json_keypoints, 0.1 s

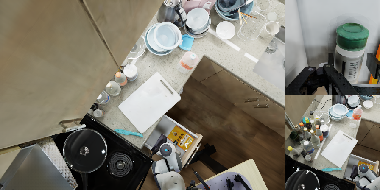R 363 99 -107, -25 -15 -96, 50 -87 0, 53. Camera 702 173 1436, 7 -3 -100, -44 -90 0
{"arm": {"points": [393.0, 117.2, 8.1, 344.3, 131.3, -106.7, 381.0, 67.6, -106.6]}}

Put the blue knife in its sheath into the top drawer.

{"arm": {"points": [391.9, 115.4, 10.1, 342.3, 130.7, -104.7, 380.4, 64.6, -104.6]}}
